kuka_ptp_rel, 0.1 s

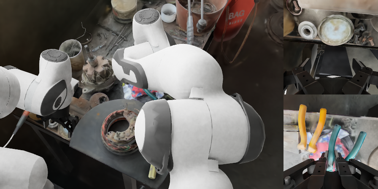R joints 5 26 25 -114 -21 137 85, 534 66 111, 5 -4 -100, -100 -7 -5, 11. L joints 18 -22 -16 -174 -5 136 -42, 215 258 88, -31 2 -95, 8 -100 -4, 85. Camera -29 -182 1102, 43 22 -88, 45 -89 0

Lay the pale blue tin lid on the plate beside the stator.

R: GRIP(0.0)
L: PTP_REL {A1 0.00, A2 -0.21, A3 0.05, A4 0.00, A5 0.04, A6 -0.15, A7 0.07}
L: GRIP(85.0)
